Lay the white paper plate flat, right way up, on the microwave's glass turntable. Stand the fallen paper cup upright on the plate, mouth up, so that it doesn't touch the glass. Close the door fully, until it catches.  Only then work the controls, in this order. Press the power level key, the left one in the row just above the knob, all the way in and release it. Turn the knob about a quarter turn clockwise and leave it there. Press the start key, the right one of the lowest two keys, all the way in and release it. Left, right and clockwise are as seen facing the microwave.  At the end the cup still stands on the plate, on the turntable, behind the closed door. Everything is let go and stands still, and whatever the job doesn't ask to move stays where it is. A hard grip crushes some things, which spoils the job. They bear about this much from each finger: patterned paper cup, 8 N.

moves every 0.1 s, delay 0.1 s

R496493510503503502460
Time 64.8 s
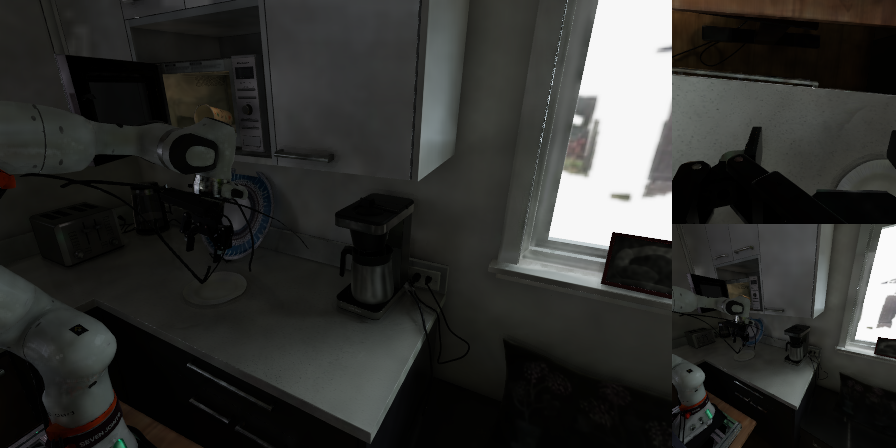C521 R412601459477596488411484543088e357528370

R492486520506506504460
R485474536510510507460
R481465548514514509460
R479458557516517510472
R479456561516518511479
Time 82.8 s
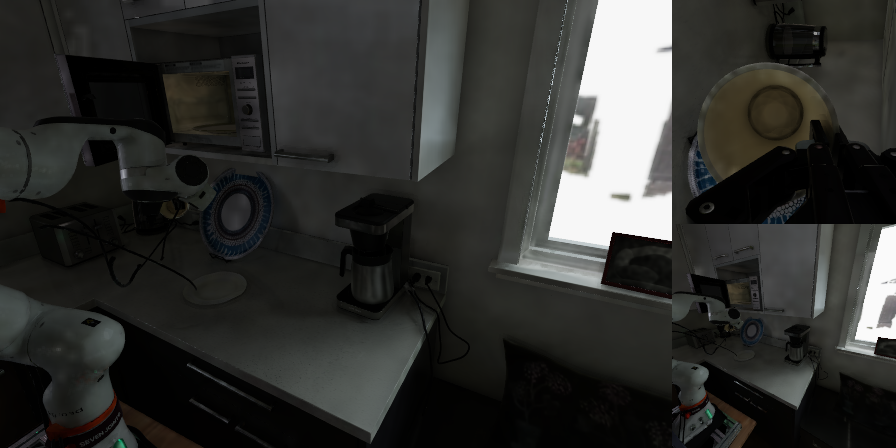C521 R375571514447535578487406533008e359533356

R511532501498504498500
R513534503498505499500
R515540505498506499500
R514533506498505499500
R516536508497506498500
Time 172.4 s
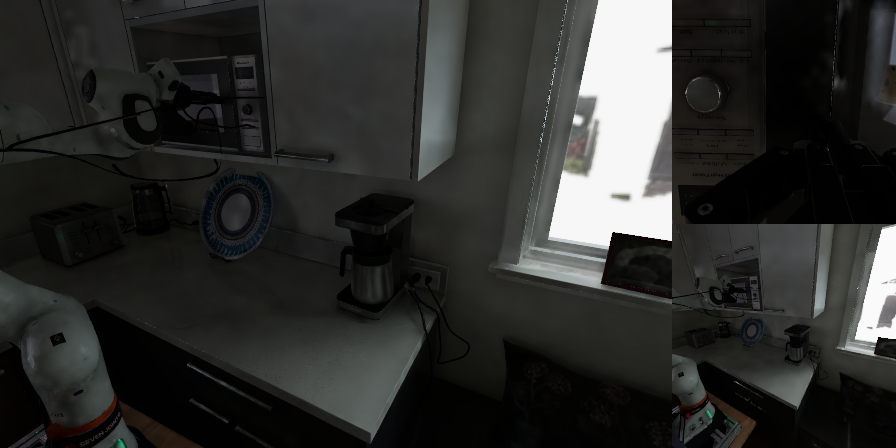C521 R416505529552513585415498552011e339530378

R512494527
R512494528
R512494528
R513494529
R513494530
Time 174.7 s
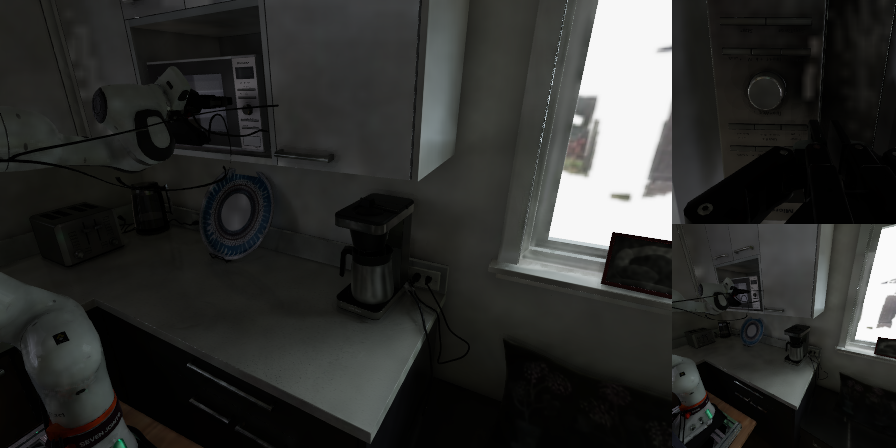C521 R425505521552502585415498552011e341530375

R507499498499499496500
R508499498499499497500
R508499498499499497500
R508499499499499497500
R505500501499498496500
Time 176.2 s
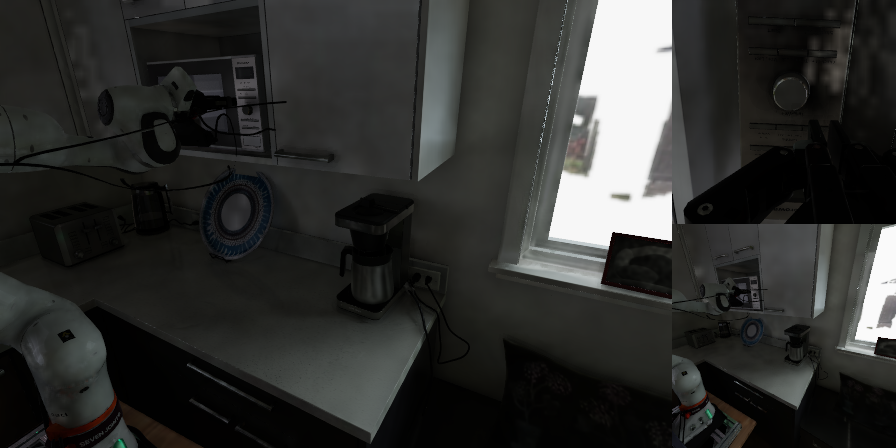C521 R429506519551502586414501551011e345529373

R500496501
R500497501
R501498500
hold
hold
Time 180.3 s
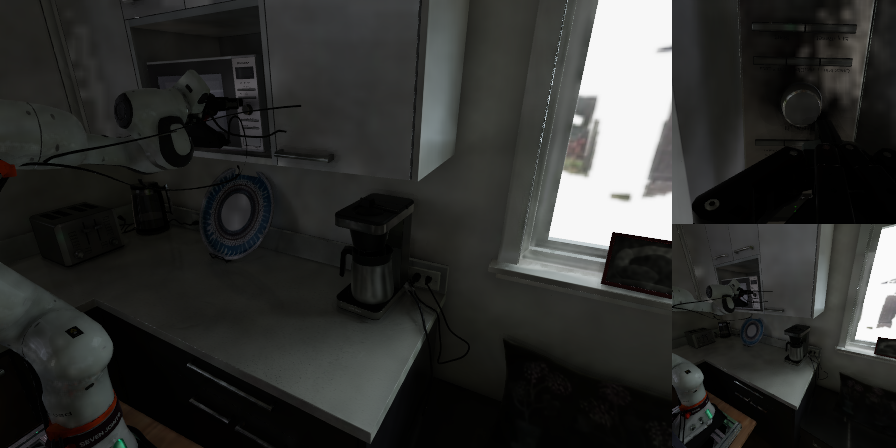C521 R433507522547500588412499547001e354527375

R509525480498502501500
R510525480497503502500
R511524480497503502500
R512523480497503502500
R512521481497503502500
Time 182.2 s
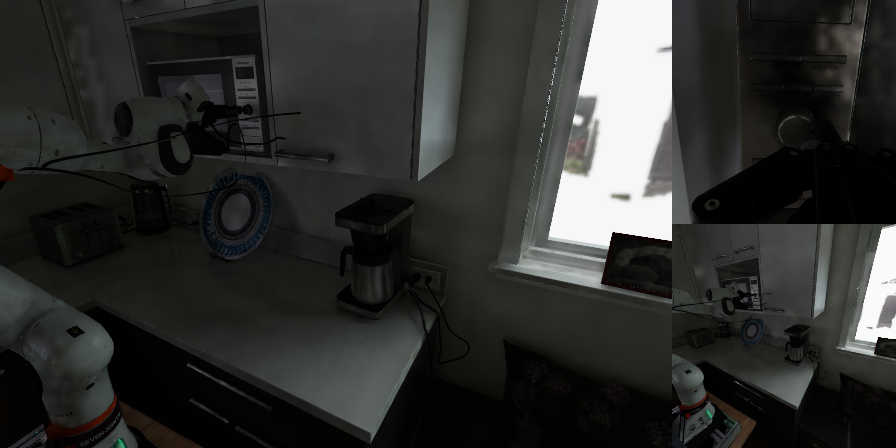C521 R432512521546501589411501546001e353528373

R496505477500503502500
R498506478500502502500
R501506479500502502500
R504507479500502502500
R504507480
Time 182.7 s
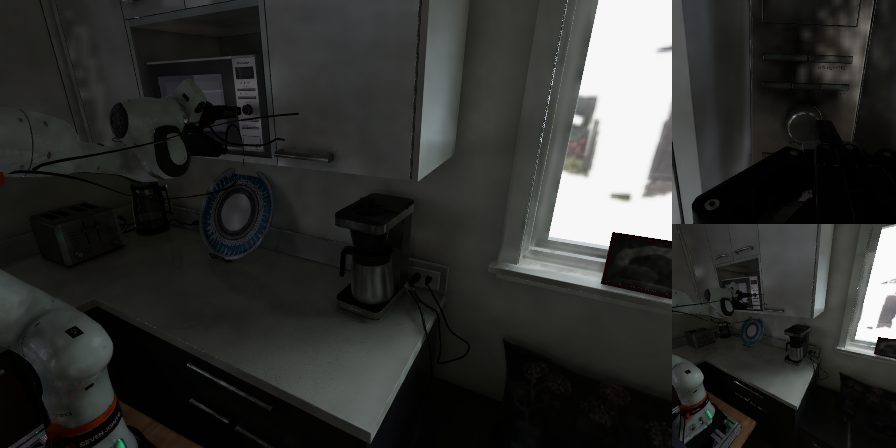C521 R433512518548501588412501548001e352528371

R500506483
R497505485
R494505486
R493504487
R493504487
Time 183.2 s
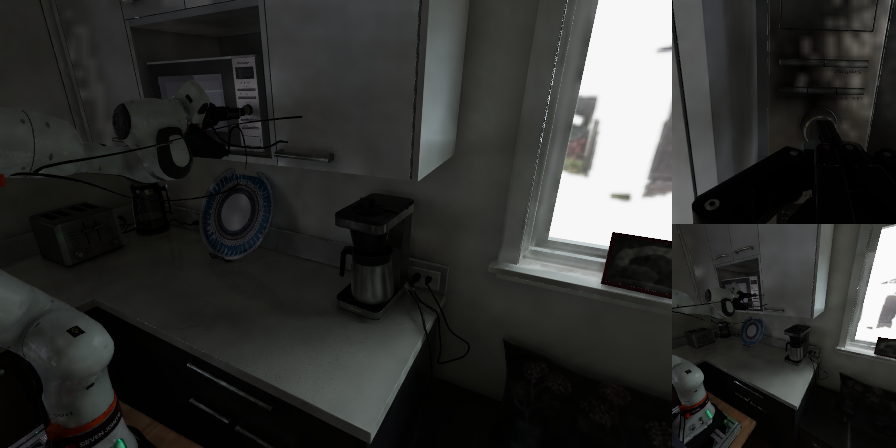C521 R435513517548502587412500548001e352529370

R493504487
R494504488
R495503490
R498502494
R500501498
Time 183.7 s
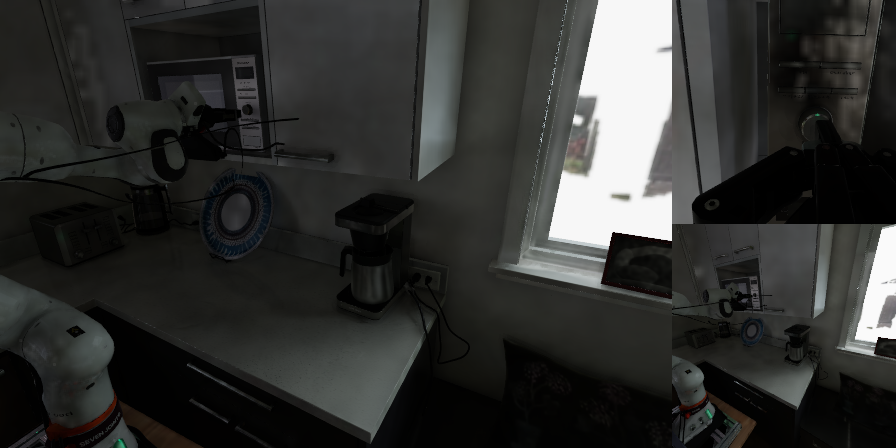C521 R433514513548502587413500548001e351530367

R502500501
R503499503
R503499504
R502499504
R502499504
R502499504
R502499504
R502499504
R502499504
R502498504
R501497503
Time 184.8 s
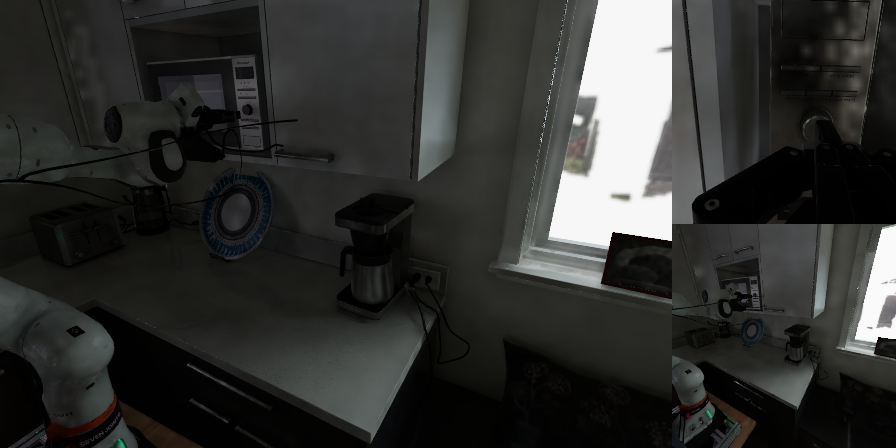C521 R433515513549503587413500549001e350530366

R500497502
R500498501
hold
hold
hold
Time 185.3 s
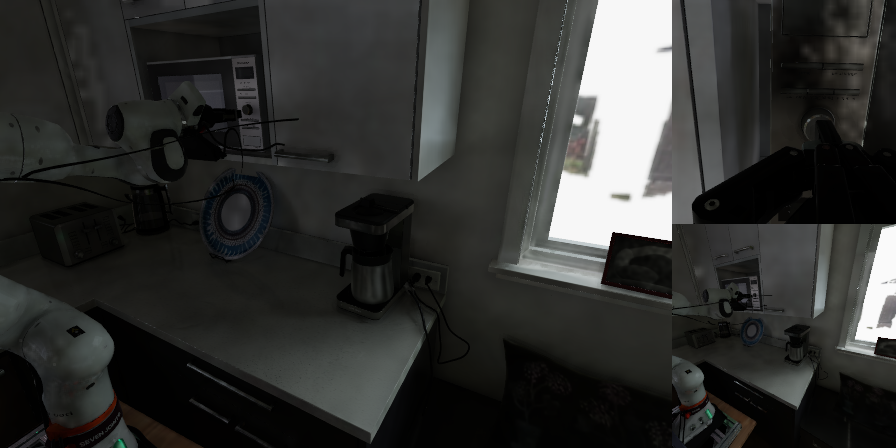C521 R433514513549503587413500549001e350530367

R499500500501500500540
R499500500501500500540
R499500500500500500540
R499501500500500500529
R499501500500500500516
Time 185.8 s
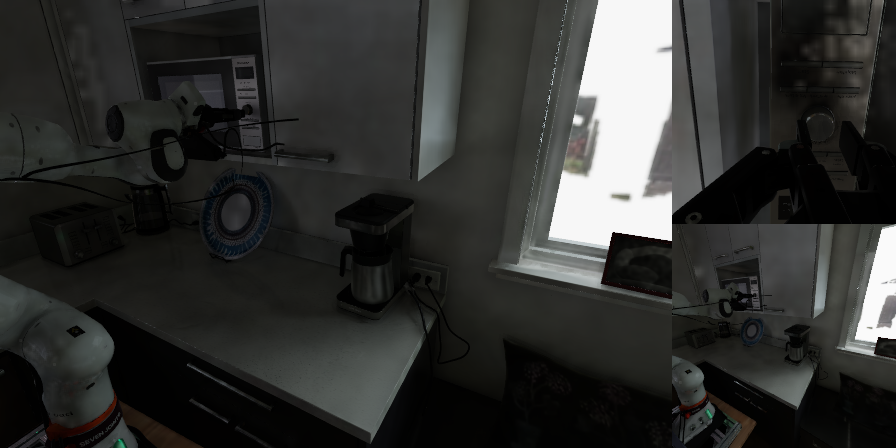C521 R433514513549502587413499549035e351530367

hold
hold
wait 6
R502500503
R504498507501500499500
R506497511
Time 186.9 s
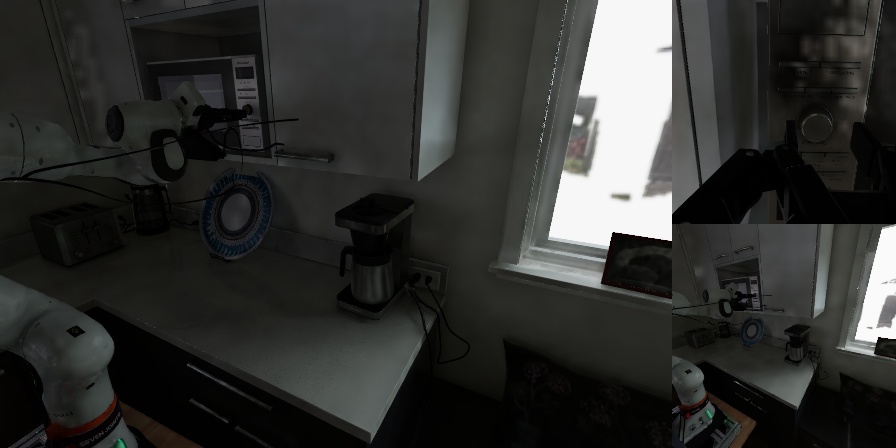C521 R433514514548502587413499548044e351530368

R507496513
R508495513501500499500
R508493512
R508493512
R508493511
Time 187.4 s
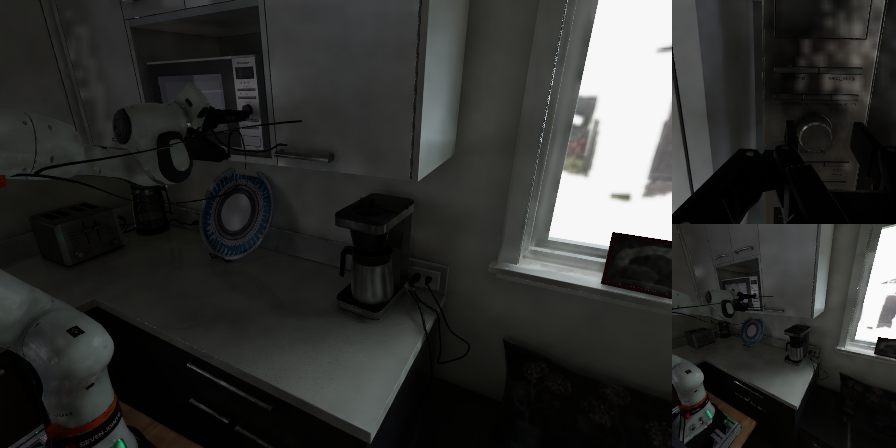C521 R434514517548501588412499548044e352528371

R508493511
R507493509
R505493506
R504494504
R503494502
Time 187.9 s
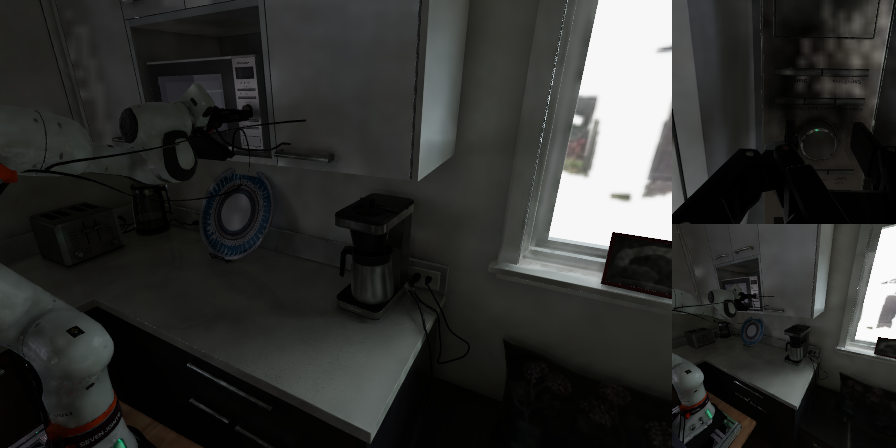C521 R436514520548501588412499548044e354527374

R503494501
R502494501
R502495502
R502497502
R501499502
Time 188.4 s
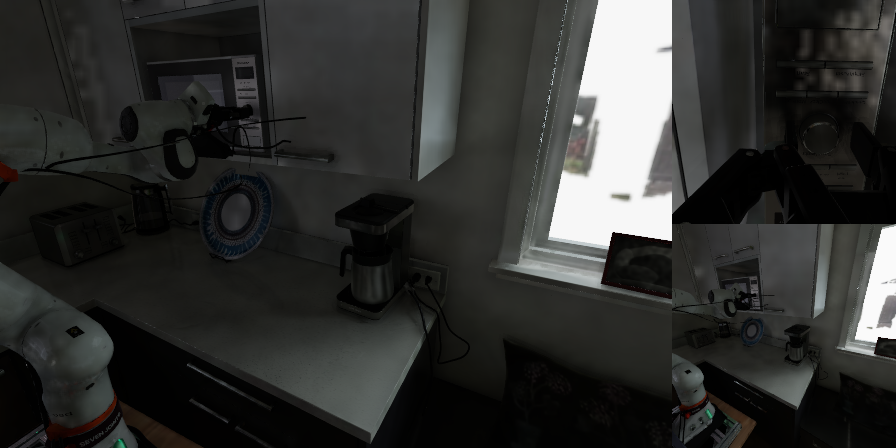C521 R436513520548500588412500548044e354527374

R501501501
hold
hold
hold
hold
R500500499500500500460
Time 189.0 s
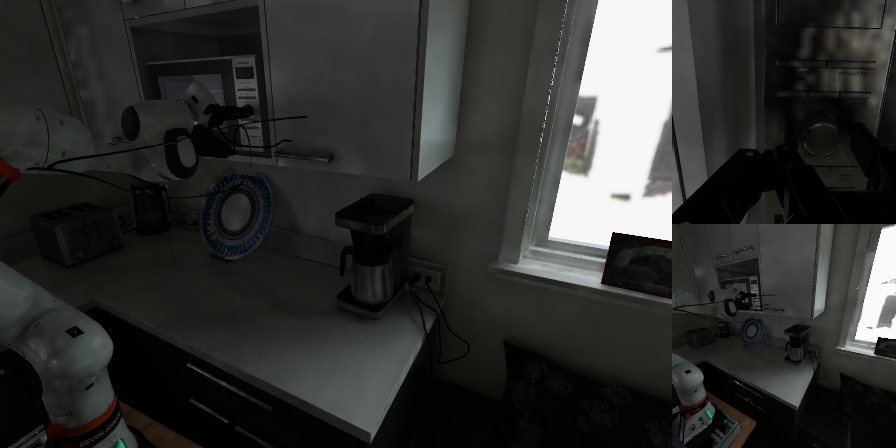C521 R437513521548500588412500548044e354527375

R500500499500500500460
R500500499500500500460
R499500499500500500473
R499500500500500500473
R499500500500500500473
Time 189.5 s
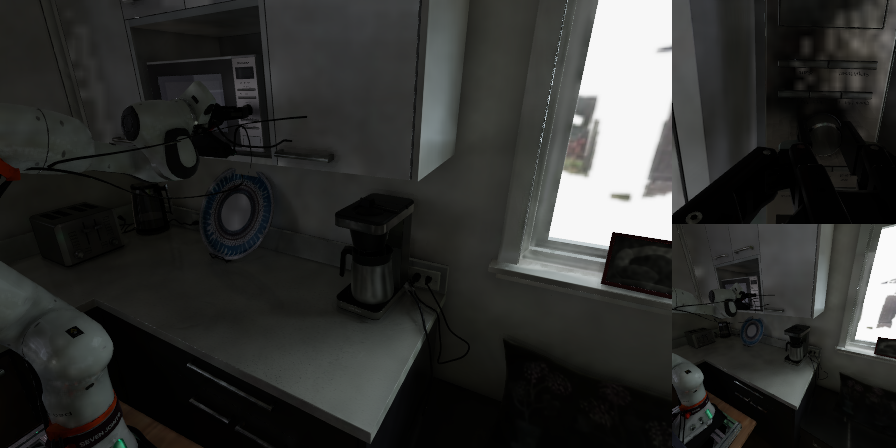C521 R437513520548500588412500548028e354527375

R499500499
R499500499
R499500499
R499500499
R499500499499500498490
R499500499498500496490
R499500500497500494490
R499500499496500493490
R499500500496500492490
R498500500496500491490
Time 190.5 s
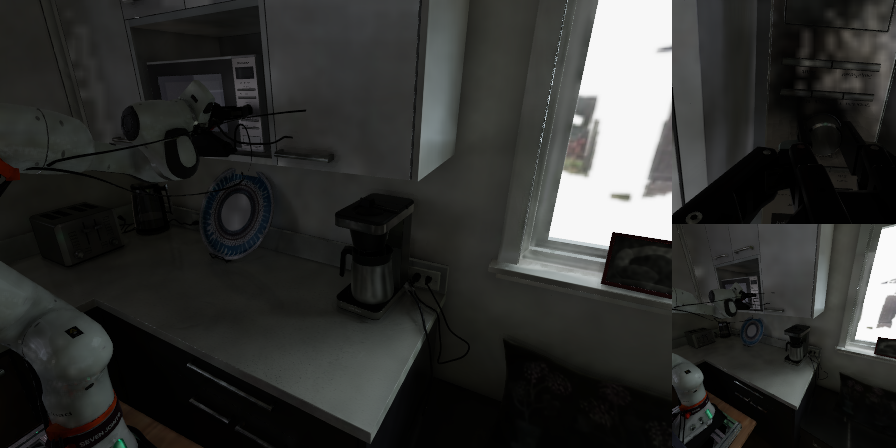C521 R437513520548500587413505548028e354527375

R498500500496500491490
R498500500495500491490
R498500500497499493490
R498500500498499496490
R498500500499499497490
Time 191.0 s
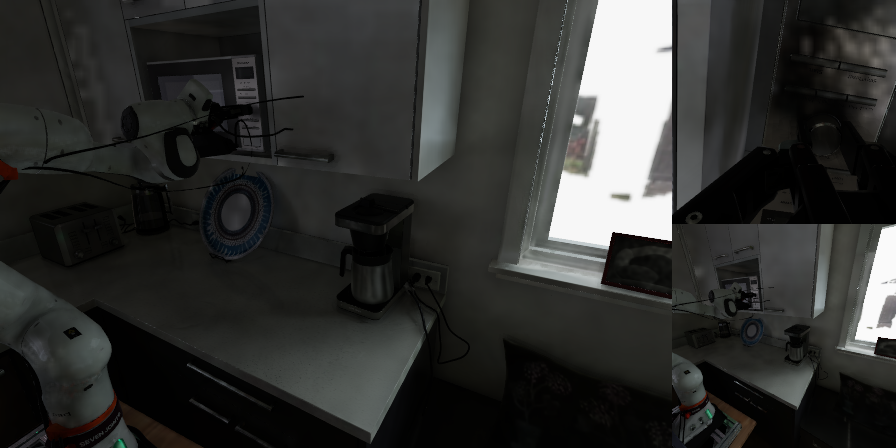C521 R437513520549500587414515548028e353527376

hold
hold
hold
hold
hold
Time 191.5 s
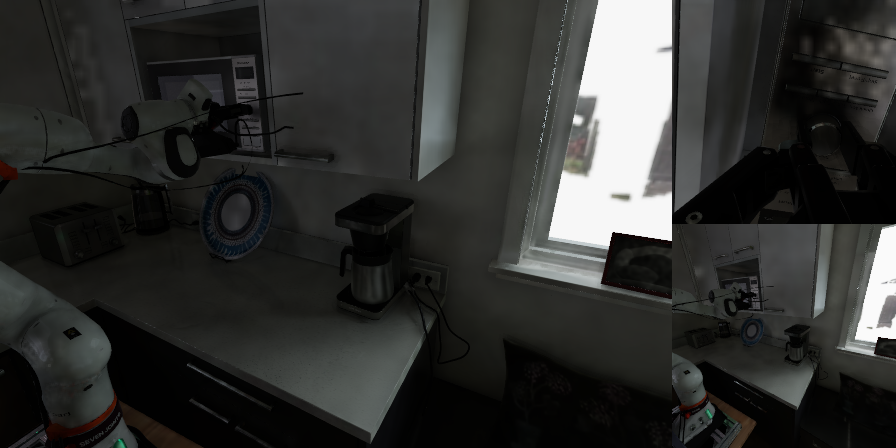C521 R437513520549500587414517548028e353527376

hold
hold
hold
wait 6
R498500500498499496490
R498500500496499492490
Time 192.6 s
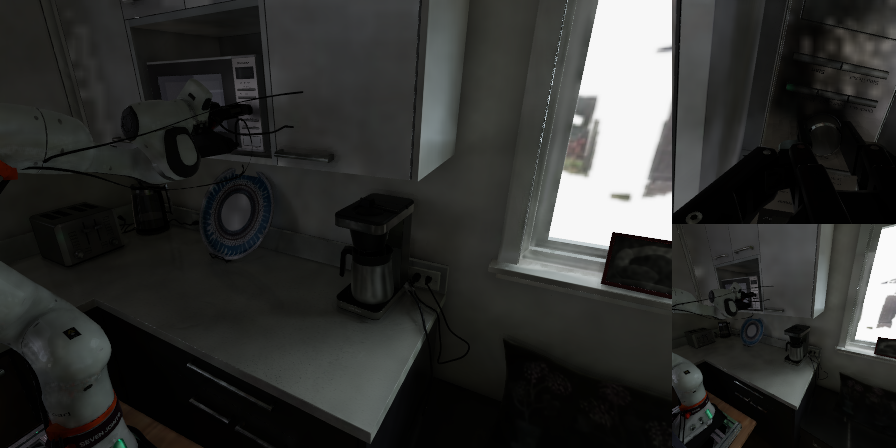C521 R437512520549500587414518548028e353527376

R498500500494499488490
R498500500493499486490
R498501500493499486490
R498501500493499487490
R498501500496499491490
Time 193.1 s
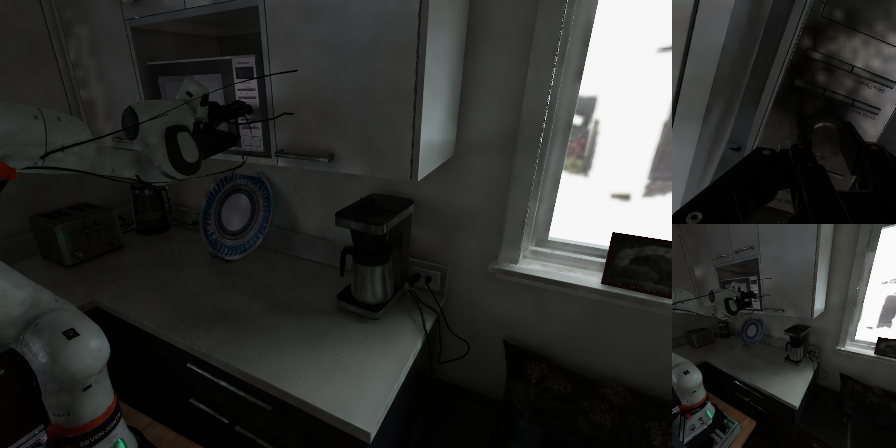C521 R437512520549500587418534546028e353527376

R498501500498499495490
R498501500
R498501500
R498501500
R498501500
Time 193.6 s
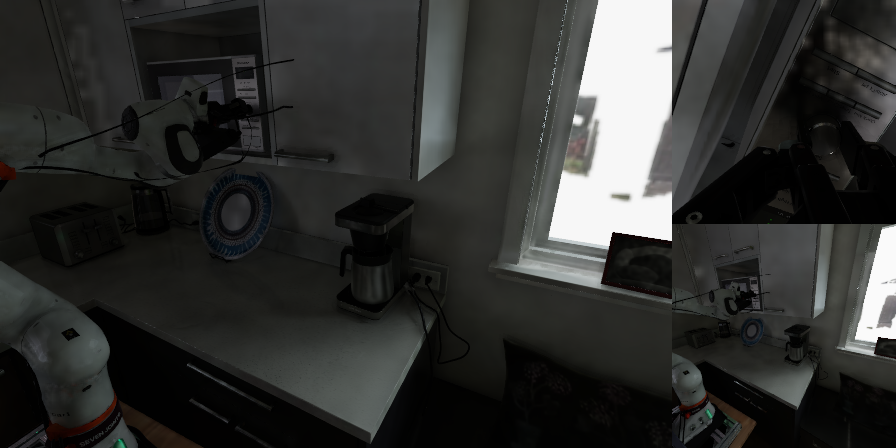C521 R437512520549500587420539545028e353527376

R498501500
R498501500
R498501500505499508490
R498501500510499516490
R498501500518499532490
R498501500524499543490
R498500500530499554490
R498500500533499560490
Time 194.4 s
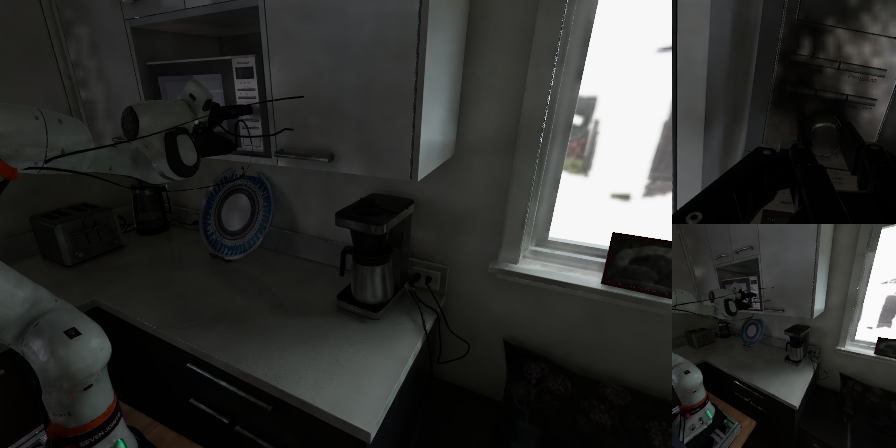C521 R437513520549500587413506549028e354527376

R499500500536499565490
R499500499537499567490
R499501499537499569490
R500501499537499569490
R500501499537499569490
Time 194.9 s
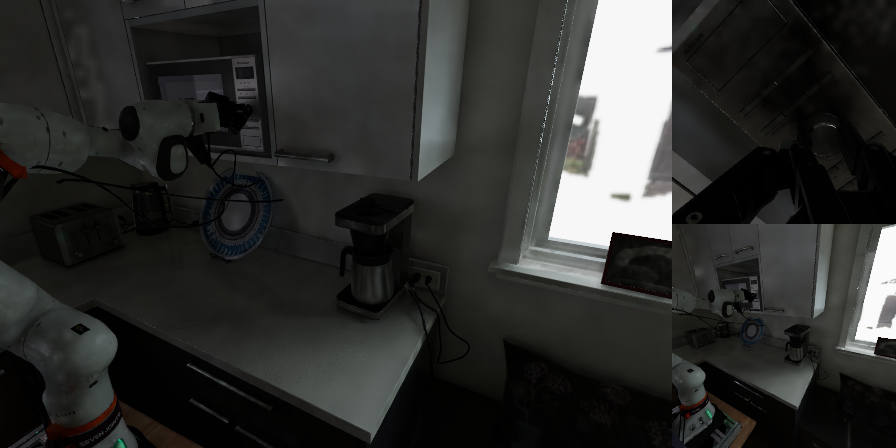C521 R436512521549499587444423531028e356527374

R501502499537499569490
R501502498537499569490
R501502498537499568490
R501503498534499564490
R501504498532499560490
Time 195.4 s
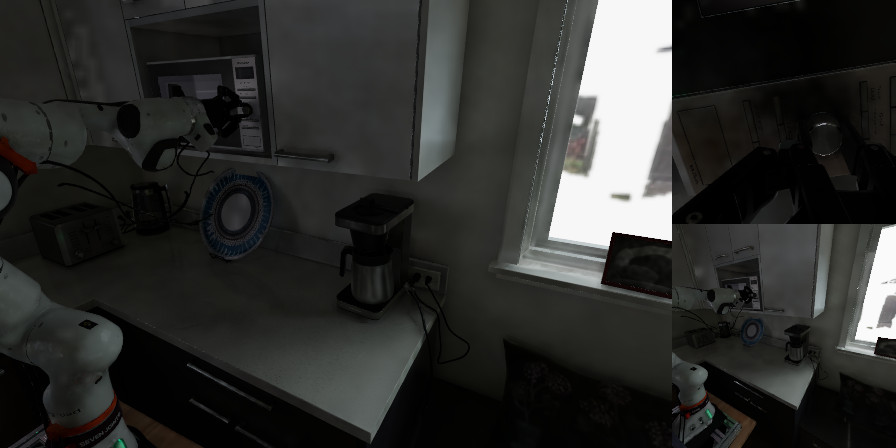C521 R436512521548499587524404486028e360527373

R501504498528499552490
R501504499525500546490
R501505499517500531490
R501505499510500519490
R500505499505500510490
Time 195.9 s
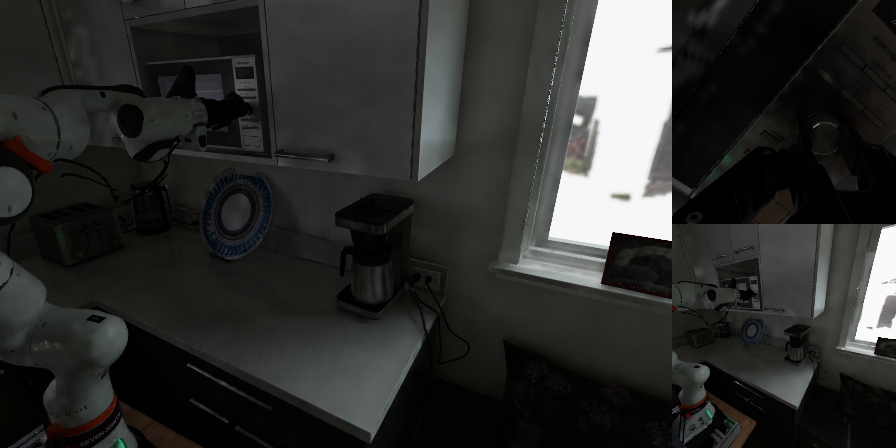C521 R436511521548499588569439461028e365527373

R500505499503500507490
R500505499502500505490
R500505499501500505490
R500505499501500504490
R500505499
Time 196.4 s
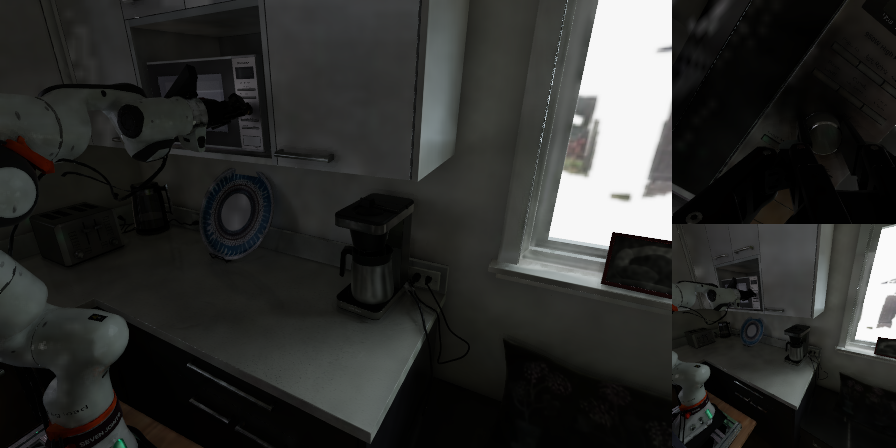C521 R436511521548499588573445459028e366527373

R500505499
R500505499
R500505499500500501517
R500505499500500501517
R500505499500500501517
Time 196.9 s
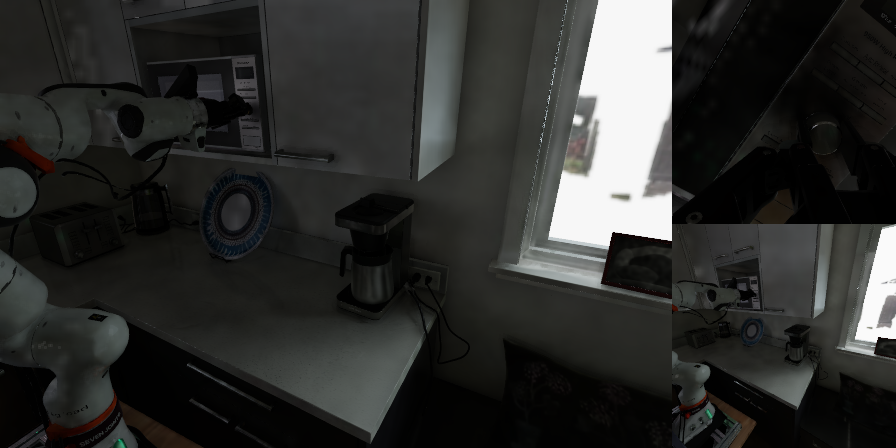C521 R436511521548499588573445459028e366527373

R500505499499500501510
R501503498
hold
hold
hold
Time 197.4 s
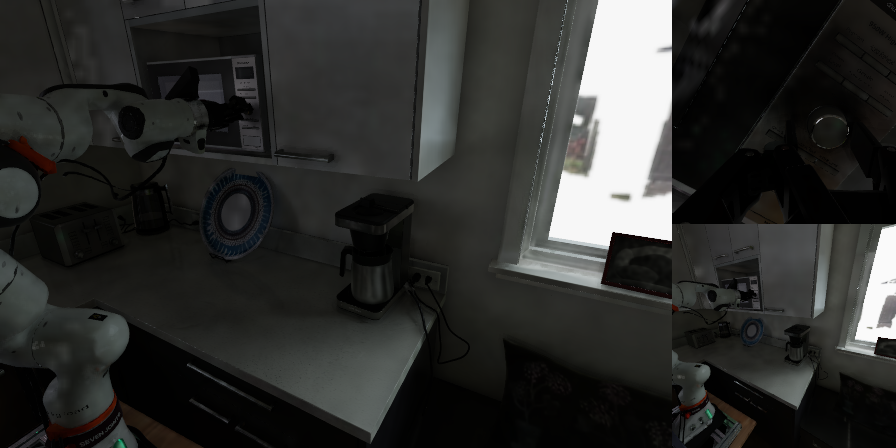C521 R437513521548500588574447459044e367527373

hold
hold
hold
R496499494498500496500
R492498488497500494500
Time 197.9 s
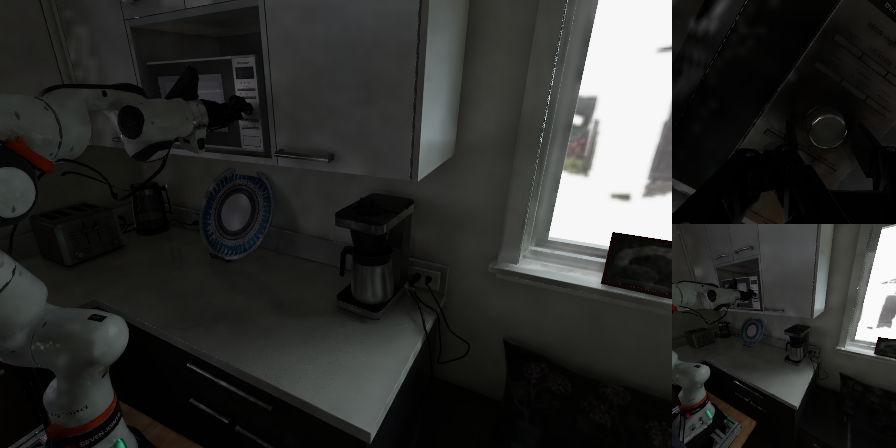C521 R437513520548500588574446459044e366527372

R490499484495500489500
R489501481493499486500
R494506484490499483500
R498510488489499480500
R502511493488499478500
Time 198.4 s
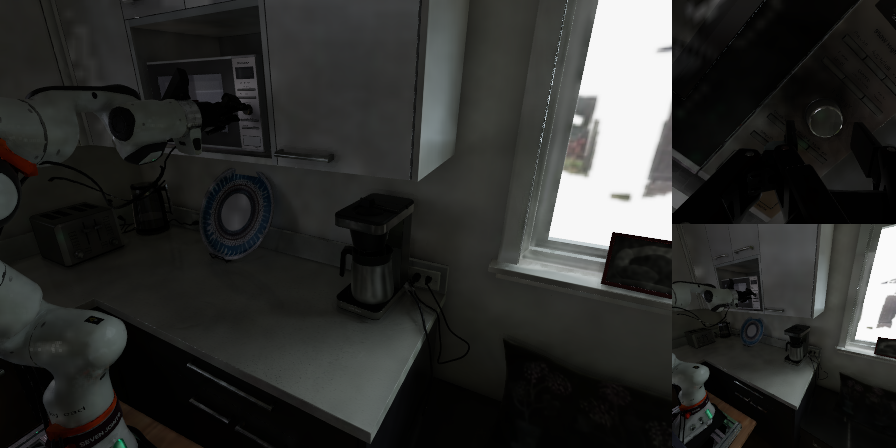C521 R434513516549500587564432464044e363528369

R503513496488499477500
R505514497488500477500
R504512497489500477500e507501495
R503511497489499477500
R502511497489499477500
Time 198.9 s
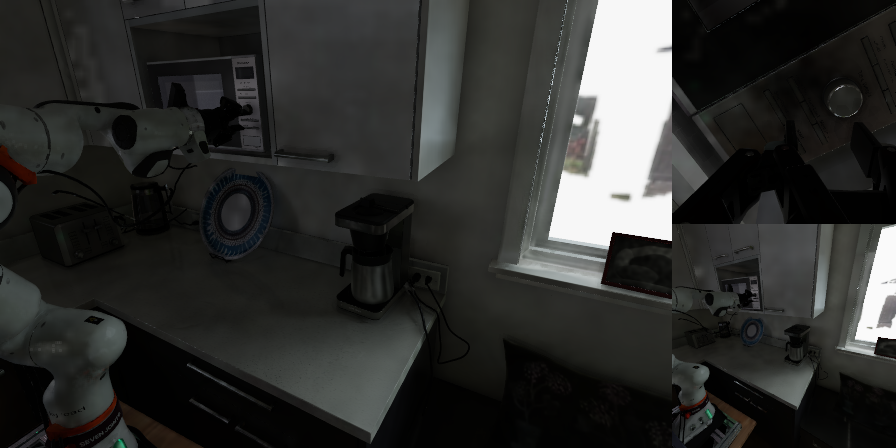C521 R436519515549501587542412477044e363528367

R503511496489499477500
R502508496490499479500
R501505497493499483500
R500504497494499484500
R500504497494499484500
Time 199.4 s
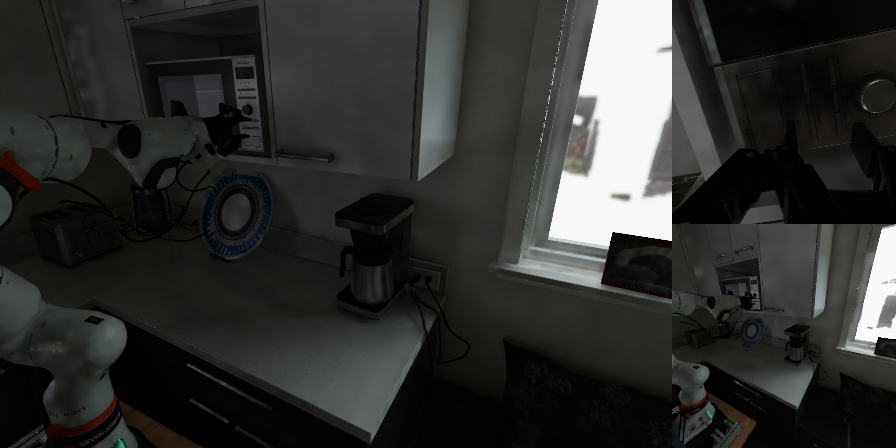C521 R438523515549502587519402491044e364528367

R499503498495499486500
R499502498496499488500
R499501499496499488500
R499499499497499491500
R499498499499499494500
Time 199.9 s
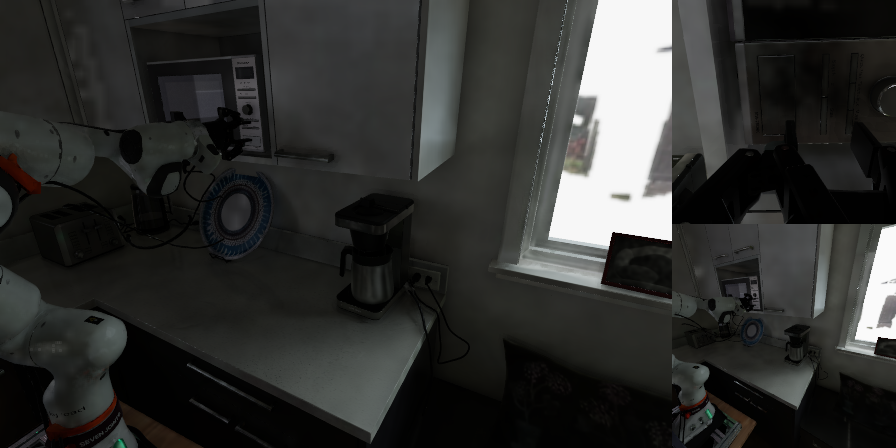C521 R439526514549501587505400499044e364528367

R499497499500499496500
R499496499501499497500
R499496499501499497500
R498496499501499497500
R498497500
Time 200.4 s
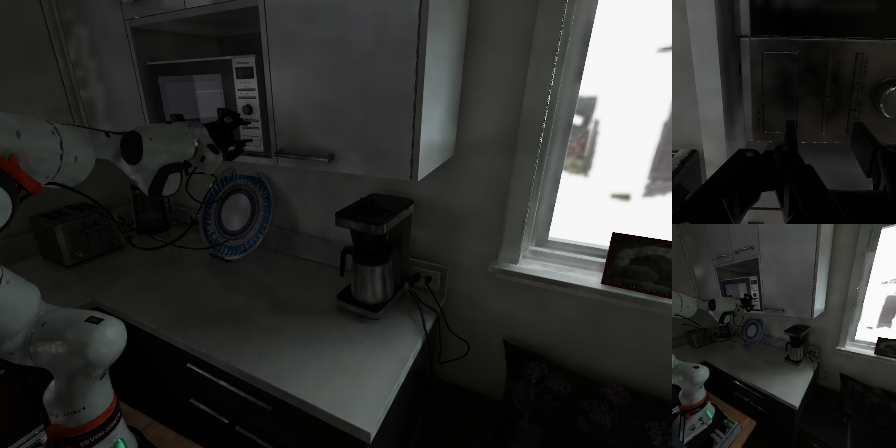C521 R439526514549501587501400501044e365528366

R497498500
R497498501
R497499500
hold
hold
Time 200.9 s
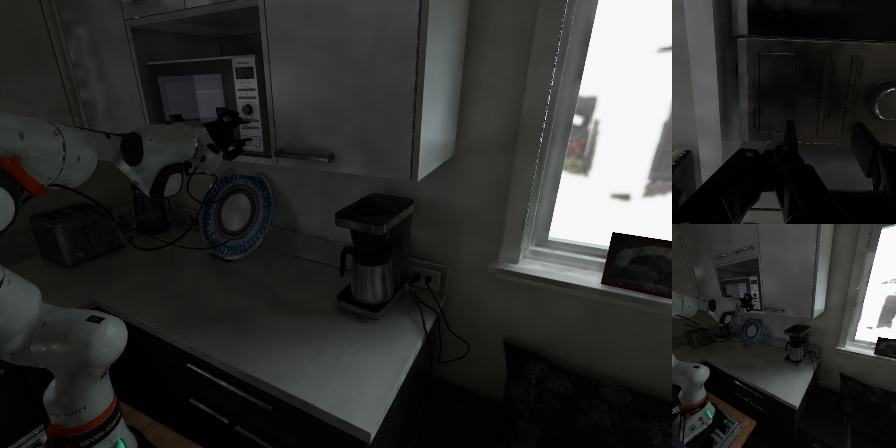C521 R438525514548500588499400500044e366529366

hold
hold
hold
R501500500500500500460
R501500500500500500460
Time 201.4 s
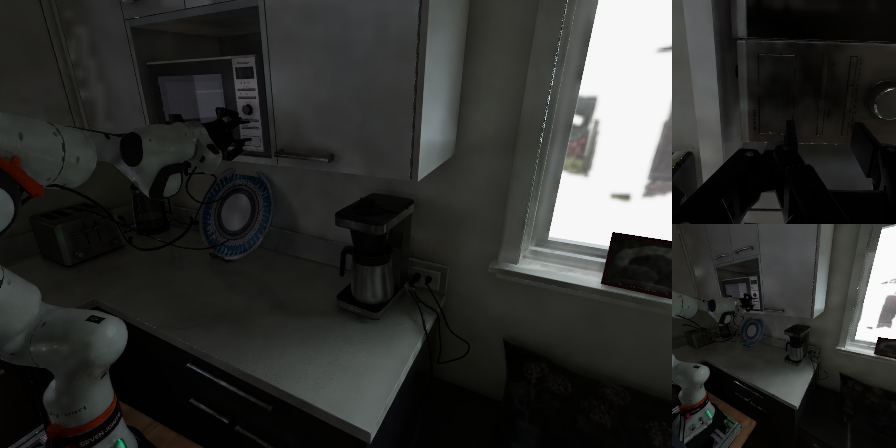C521 R438525514548500588500400499044e366529366

R501500500500500500460
R501500500500500500474
R500500501500500500490
hold
hold
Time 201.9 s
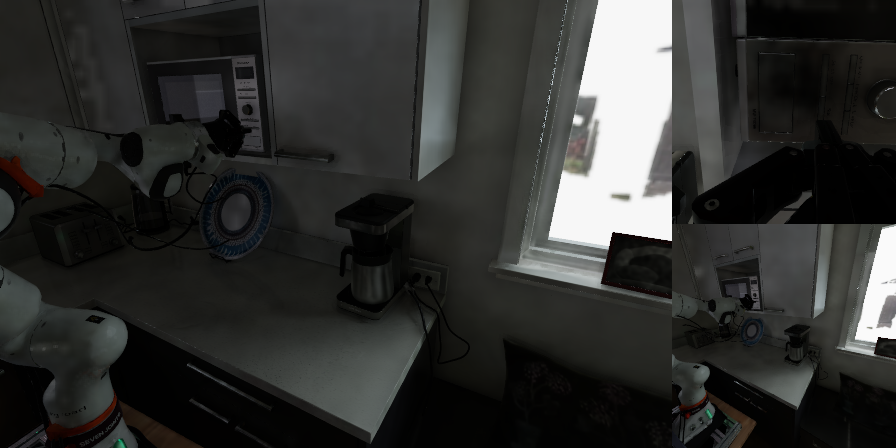C521 R438525514548499588500400499001e366529366

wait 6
R501499503
R502499506
R503498509
R503497511
R506497513
R508497515
R509497514
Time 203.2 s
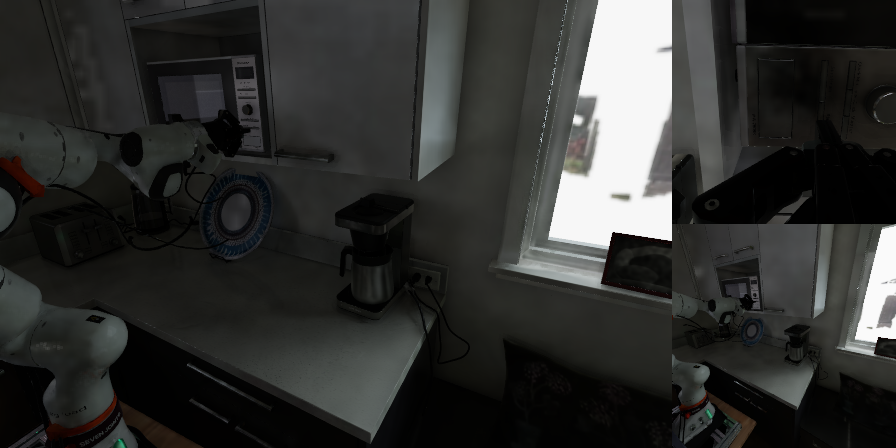C521 R437525514547499588500400499001e366529366

R509498515
R509498515
R509497515
R509497515
R509496514
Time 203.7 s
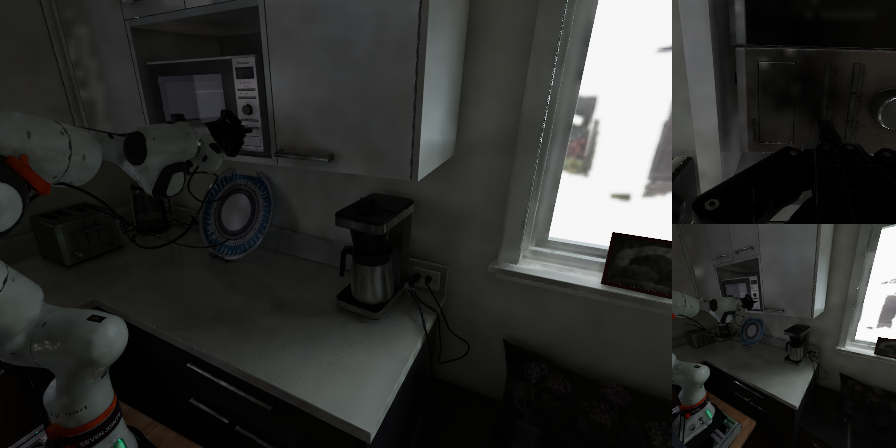C521 R438525516547500588501400500001e367528368

R509496514
R509496514
R509496514
R509496514
R509496514
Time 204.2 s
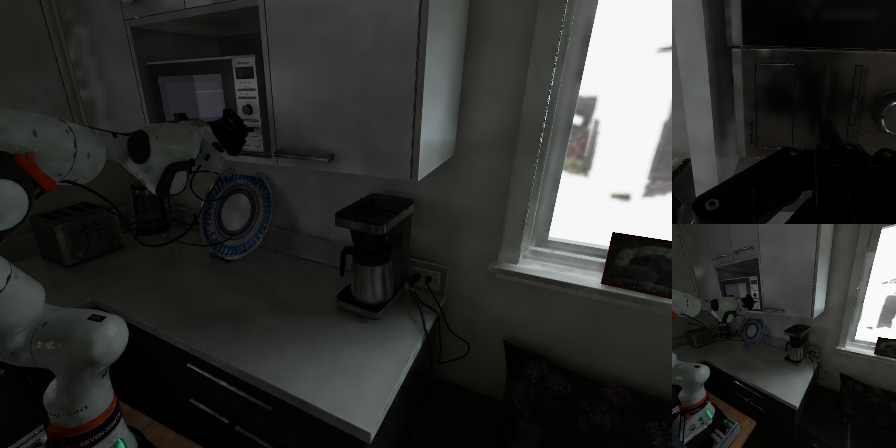C521 R439525518547500588501400500001e368528369

R509496514
R509497514
R509497514
R509497514e498496518
R509496514e498496518
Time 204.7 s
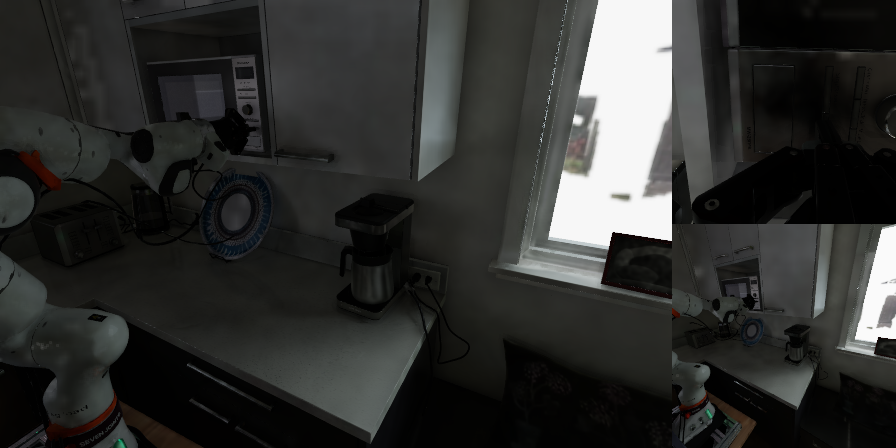C521 R440525520547500588501400500001e369527371

R510497513
R512497514
R500500500500500500500
hold
hold
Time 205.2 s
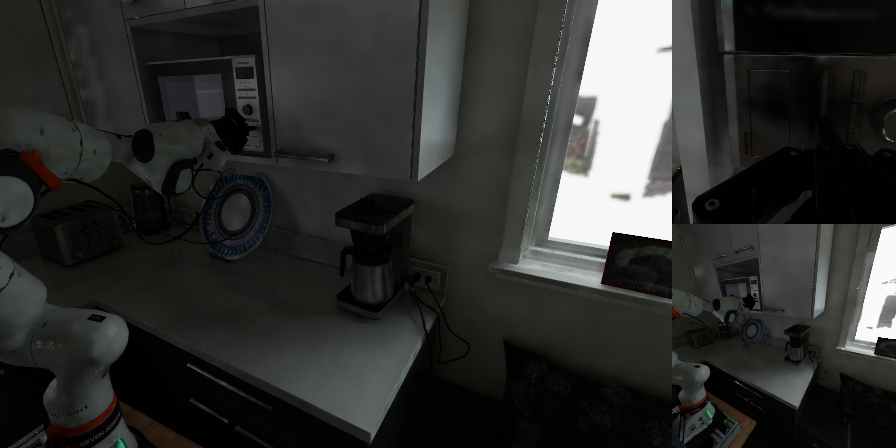C521 R440524520546499589501400499001e369527371

hold
R499501495
R497501491
R497501491
R496500489
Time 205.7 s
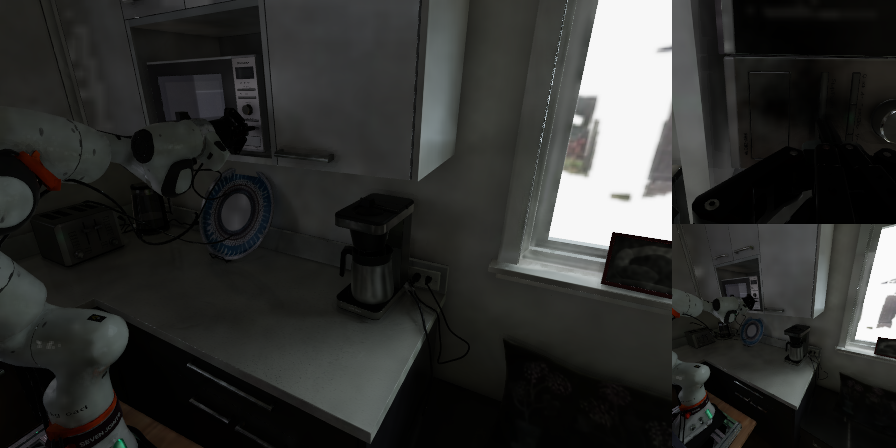C521 R439524520546499589501400498001e368527371

R495499488
R494499487
R493499487
R493500486
R494501488
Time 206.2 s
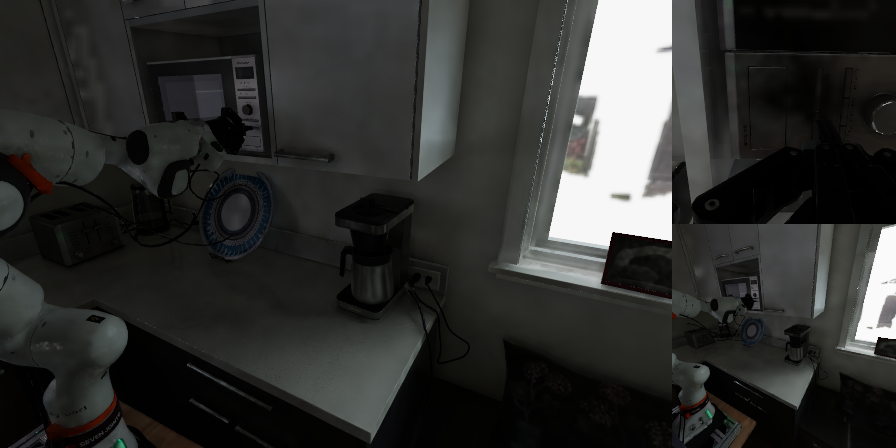C521 R438524517546498589500400498001e367528368

R496501491
R497502494
R498502496
R499502497
R499502497
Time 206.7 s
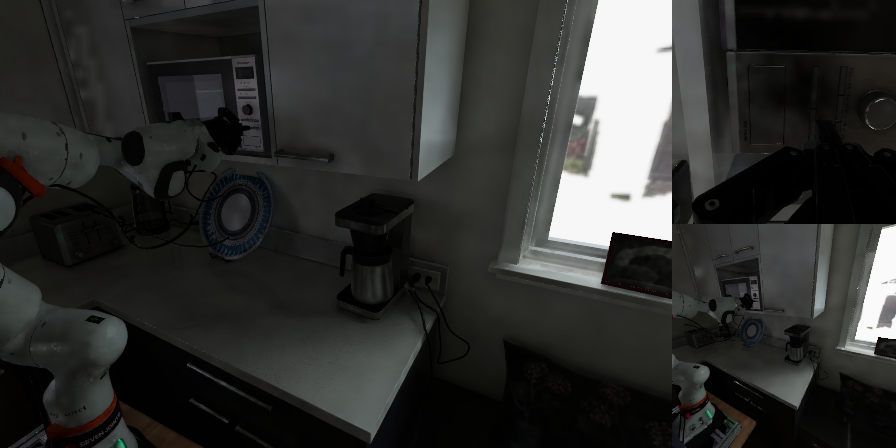C521 R437524515546498589500400498001e366528366

R500501497
R500500497
R500500498
hold
hold
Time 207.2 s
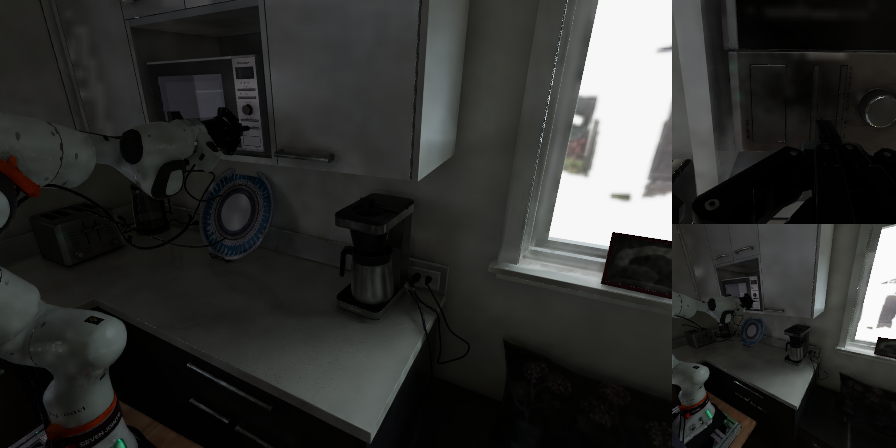C521 R437524515546499589502400498001e365529366

hold
hold
hold
hold
hold
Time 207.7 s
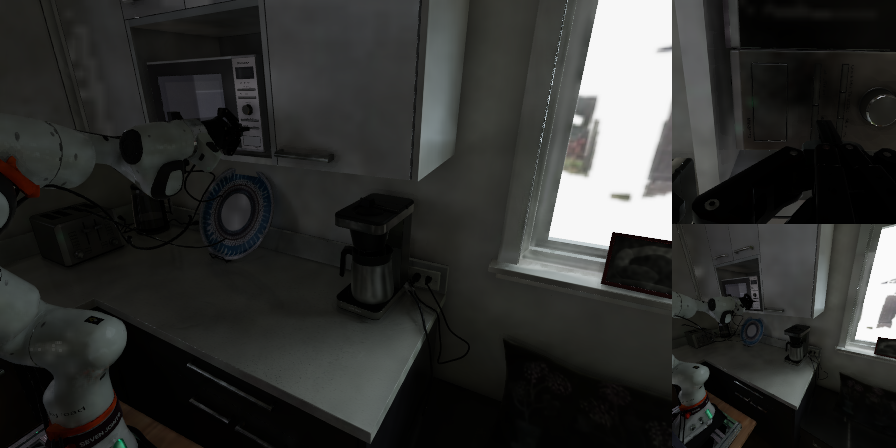C521 R437524514546500589501400499001e364529365

R495497492500500500540
R490495483500500500540
R486493475500500500540
R484493470500500500540
R485495470500500500540
